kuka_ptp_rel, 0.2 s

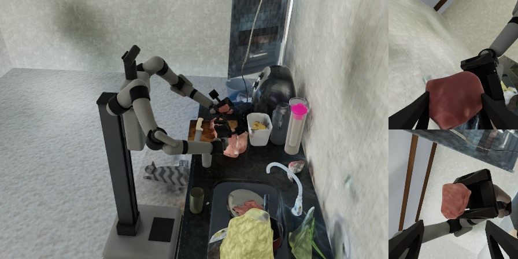R joints -40 43 -43 -82 100 49 -66, 467 -27 387, -1 95 32, 32 30 -90, 68. L joints -28 38 -42 -83 38 -63 -47, 464 42 403, 8 -92 37, -74 -31 -60, 47. Camera 504 -1525 1339, -10 82 -56, 99 13 0

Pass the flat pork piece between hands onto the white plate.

R: PTP_REL {A1 -0.12, A2 -0.21, A3 -0.07, A4 -0.03, A5 0.21, A6 0.05, A7 0.38}
R: GRIP(69.6)
L: GRIP(3.6)
